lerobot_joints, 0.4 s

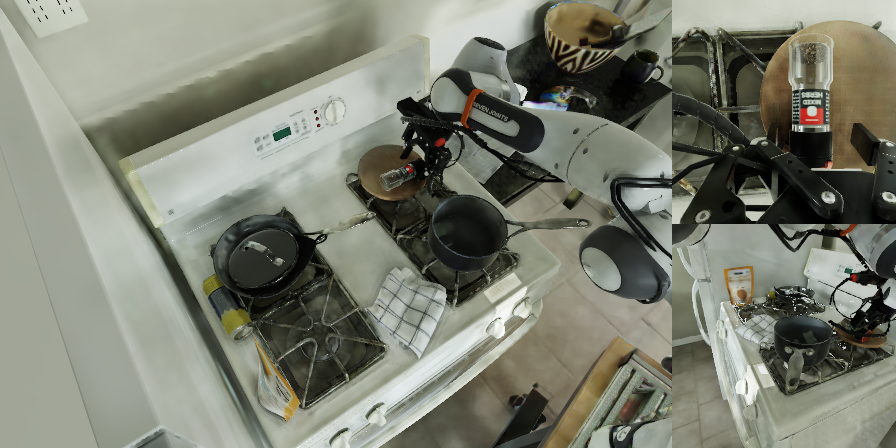R joints -15 45 -6 -65 28 107 78, 745 -157 75, 11 35 -93, 96 -27 1, 73. Camera 360 491 950, 39 -38 -84, -70 -71 0
{"j1.pos": -14.6, "j2.pos": 44.7, "j3.pos": -6.4, "j4.pos": -64.9, "j5.pos": 27.8, "j6.pos": 107.2, "j7.pos": 77.7, "grip.pos": 84}

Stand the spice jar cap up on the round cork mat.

{"j1.pos": -21.6, "j2.pos": 47.9, "j3.pos": -0.5, "j4.pos": -62.7, "j5.pos": 37.9, "j6.pos": 102.9, "j7.pos": 72.3, "grip.pos": 84}
